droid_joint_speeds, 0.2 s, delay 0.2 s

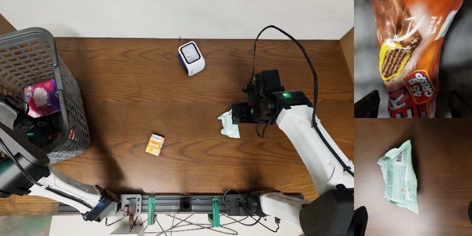R joints 5 86 63 -55 1 5, 300 -222 136, 22 1 -97, 2 -100 0, 91. L joints 46 117 80 -57 -1 -61, 241 508 47, -6 -3 -100, 95 29 -7, 62. Camera 63 34 789, 33 -1 -94, 0 -100 1

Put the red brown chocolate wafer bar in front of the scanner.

[0.00, 0.00, 0.00, 0.00, 0.00, 0.00, 0.06, 0.00, 0.00, 0.00, 0.00, 0.01, 0.01, 0.41]
